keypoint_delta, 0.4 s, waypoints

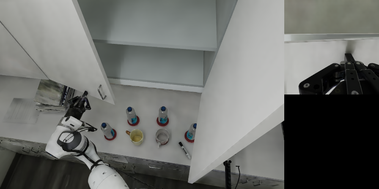R -364 895 530, 29 8 95, -96 -2 29, 0. Camera 1408, -6 87 50, 100 7 0

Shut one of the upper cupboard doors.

R517501546497500502497500501
